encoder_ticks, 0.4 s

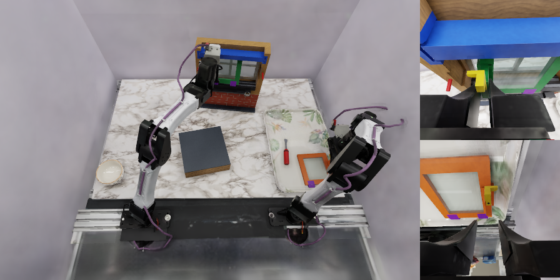R joints -40 99 74 -63 1 -41, 205 -510 84, 1 -2 -100, 1 -100 2, 37. L joints -31 125 116 -3 -22 -5, 582 23 261, 97 -15 -21, -15 -99 0, 12. Camera -167 47 949, 50 -1 -87, -2 -100 0
1589,3180,2894,1326,2056,1581,37,1693,3473,3363,2012,1798,1989,12

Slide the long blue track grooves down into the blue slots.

1589,3180,2894,1326,2056,1581,36,1693,3467,3366,2010,1793,1984,0
